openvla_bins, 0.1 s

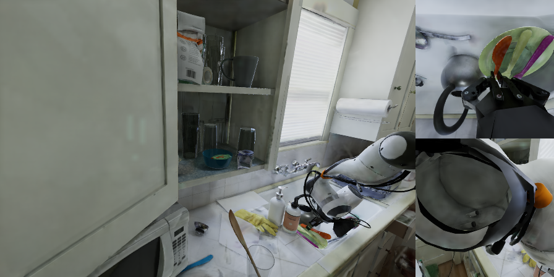R 573 499 958, -24 76 60, -88 9 -47, 15. Camera 825, 5 -96 -27

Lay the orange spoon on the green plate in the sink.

128 129 129 128 128 128 9
